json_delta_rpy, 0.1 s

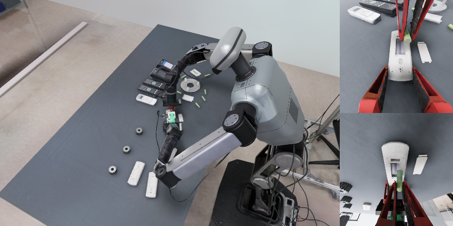R 386 -21 63, -13 23 -96, -87 -49 0, 9. L 370 26 13, 37 -67 -64, -88 -48 0, 49. Camera 25 835 1167, 26 -59 -76, -91 -40 0

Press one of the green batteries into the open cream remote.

{"right": {"position": {"x": -0.3, "y": -0.6, "z": -2.9}, "rotation": {"roll": 0.1, "pitch": 0.0, "yaw": 0.3}, "grip": 0.00}, "left": {"grip": 0.05}}
